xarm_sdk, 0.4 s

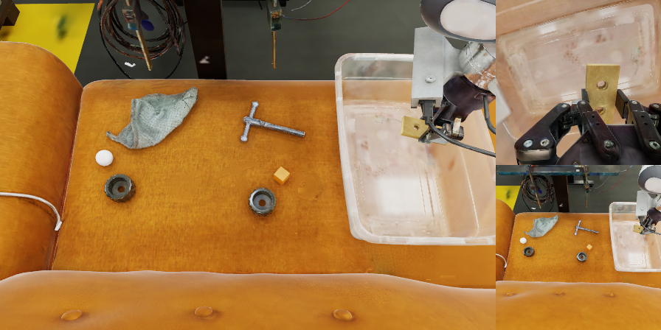R 407 436 149, -5 0 -100, -96 26 5, 39. Camera 730 95 657, -44 0 -90, 1 100 0
arm.set_servo_cartesian([406.9, 435.9, 149.4, 177.3, -0.5, -105.0])
arm.set_gripper_position(384)

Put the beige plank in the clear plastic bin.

arm.set_servo_cartesian([407.4, 435.6, 116.8, 177.2, -0.4, -105.2])
arm.set_gripper_position(231)
